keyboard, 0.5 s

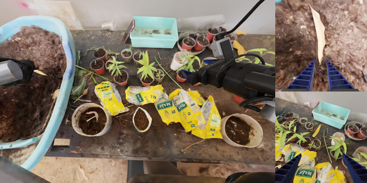R 221 411 251, -32 64 70, 91 0 42, 103. L -555 561 308, -38 78 50, 41 -34 85, 31. Camera 732, 0 94 33, 100 0 0

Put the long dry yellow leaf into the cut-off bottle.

L> a17 f31 w24 i5 j4
